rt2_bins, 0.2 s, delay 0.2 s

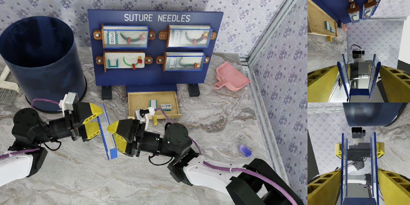R 273 40 199, 21 98 0, -1 1 -100, 70. L 323 78 198, 29 -96 0, 1 0 100, 85. Camera -1 2 841, 51 -11 -85, -4 -99 11

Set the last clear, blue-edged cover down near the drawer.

0 128 128 128 128 128 128 100 123 146 128 128 128 128 21
